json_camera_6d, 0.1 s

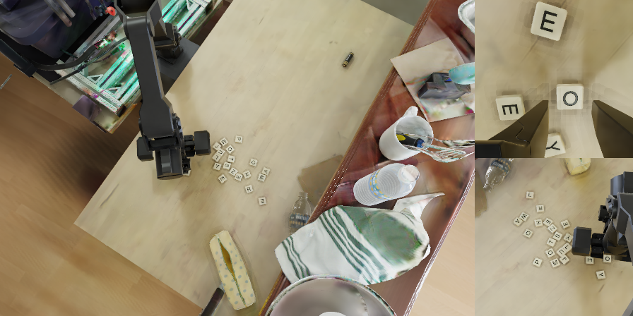R -163 -16 906, 0 24 97, -99 10 -3, 27. Camera 905, 1 -25 -97
{"arm": {"position": [-0.163, -0.016, 0.906], "rotation": [0.102, 0.967, -0.235, -0.995, 0.099, -0.027], "gripper": 0.027}}

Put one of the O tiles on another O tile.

{"arm": {"position": [-0.164, -0.013, 0.919], "rotation": [0.118, 0.963, -0.241, -0.993, 0.112, -0.038], "gripper": 0.028}}
